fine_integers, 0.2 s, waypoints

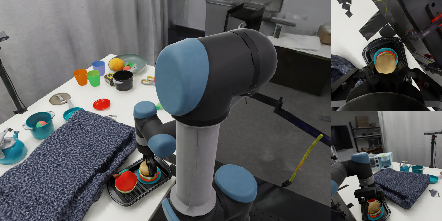R 337 -62 66, 0 0 -100, -76 64 0, 76. Camera -49 472 892, 38 -67 -64, -87 -50 0
33664,-6189,6628,-13250,28484,39,7646

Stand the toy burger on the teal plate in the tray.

33786,-6242,8238,-13241,28464,-15,7628
